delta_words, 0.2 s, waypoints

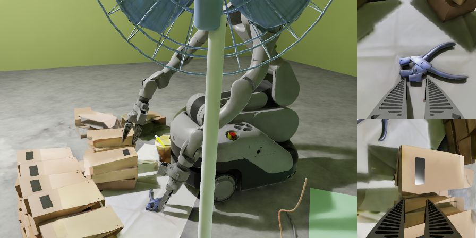R -279 728 1639, -37 92 -13, -88 -39 -27, 49. L -75 914 1311, -39 91 11, 37 4 93, 46. Camera 936, 0 34 94, 100 0 0

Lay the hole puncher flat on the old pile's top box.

R right 0 tipaway 0 open 1 L left 4 up 2 tipaway 0 open 2
